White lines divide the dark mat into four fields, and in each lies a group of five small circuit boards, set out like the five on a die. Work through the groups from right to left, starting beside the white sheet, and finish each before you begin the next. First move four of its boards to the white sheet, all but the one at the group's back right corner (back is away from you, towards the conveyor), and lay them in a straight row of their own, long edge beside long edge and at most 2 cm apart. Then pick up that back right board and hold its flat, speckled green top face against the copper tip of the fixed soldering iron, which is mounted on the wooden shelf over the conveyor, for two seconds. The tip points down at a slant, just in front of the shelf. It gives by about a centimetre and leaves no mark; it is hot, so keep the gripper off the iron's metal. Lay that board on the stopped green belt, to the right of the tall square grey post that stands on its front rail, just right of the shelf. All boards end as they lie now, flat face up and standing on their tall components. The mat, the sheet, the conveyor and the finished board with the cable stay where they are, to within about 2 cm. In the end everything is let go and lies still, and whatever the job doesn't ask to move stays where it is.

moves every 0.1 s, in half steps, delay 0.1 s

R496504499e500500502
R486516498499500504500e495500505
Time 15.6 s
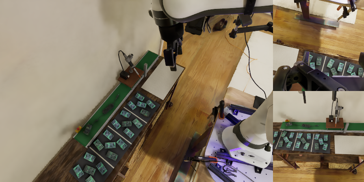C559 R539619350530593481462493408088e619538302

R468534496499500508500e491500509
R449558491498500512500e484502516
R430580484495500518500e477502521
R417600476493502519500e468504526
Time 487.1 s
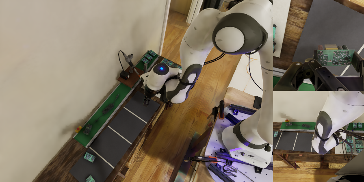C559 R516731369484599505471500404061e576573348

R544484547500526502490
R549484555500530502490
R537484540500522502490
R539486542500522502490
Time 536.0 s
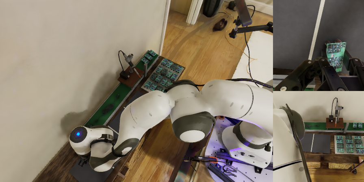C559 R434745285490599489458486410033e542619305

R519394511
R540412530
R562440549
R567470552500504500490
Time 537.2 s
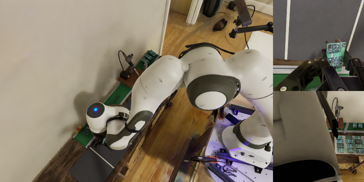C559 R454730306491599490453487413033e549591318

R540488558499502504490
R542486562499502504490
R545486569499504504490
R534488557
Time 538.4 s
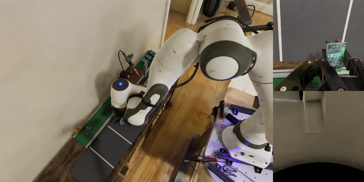C559 R476728335490599491447487416033e560580333

R529486563
R531486565499504504490
R536486574499504506490
R528486562499504506490
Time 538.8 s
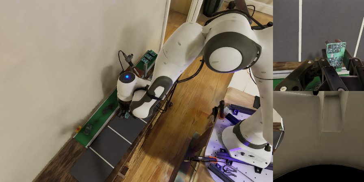C559 R484728344491599491445488417033e564578337

R529486565499504506490
R531486567499504506490
R534486574501504506490
R524486562501504506490
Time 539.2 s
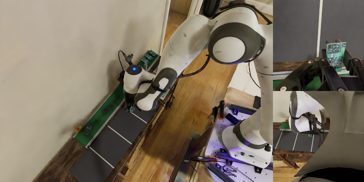C559 R491727354490599491444487418033e569576342

R527486566501504506490
R529486569499506504490
R533486577499506504490
R523486564499504506490
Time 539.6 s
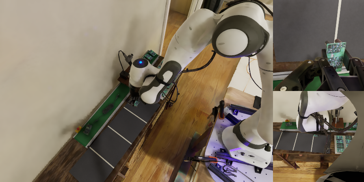C559 R498727363490599492442487419033e573575346

R527486566499504504490
R531486569499506504490
R536486576499506504490
R528486562499506504490
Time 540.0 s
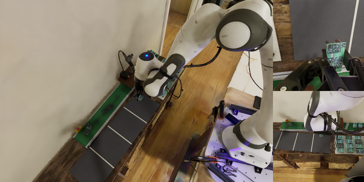C559 R505726375489599492440487421033e578574350

R529486567
R528484571
R532484575
R522486562
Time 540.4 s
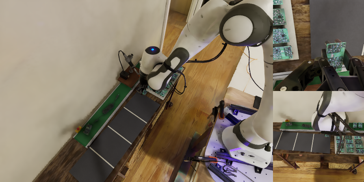C559 R511726383489599493439487422033e583573353

R514486561
R504488557
R498488554
R491488551
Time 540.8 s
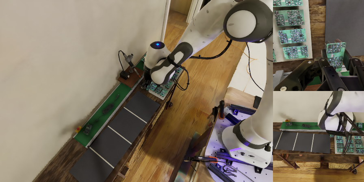C559 R517725390489599493439487422033e587573356

R483490548
R477492545
R474494543
R474496541
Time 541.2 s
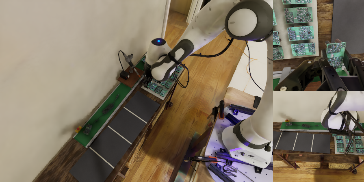C559 R518724394489599493439488422033e588573357

R475500535
R469502532
R465504531497502506490
R461506533497502506490
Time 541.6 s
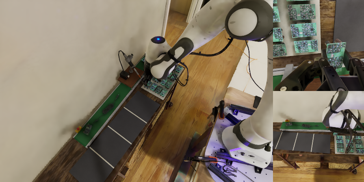C559 R518723396489599493439488422033e588573357

R464508529497502506490
R468510528
R470512524
R471510522
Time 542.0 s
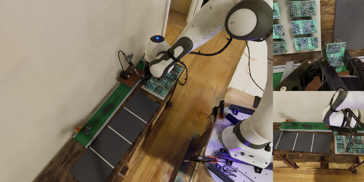C559 R517722397489599493439488422033e588573357

R473510522
R473510522
R473508522
R477506521
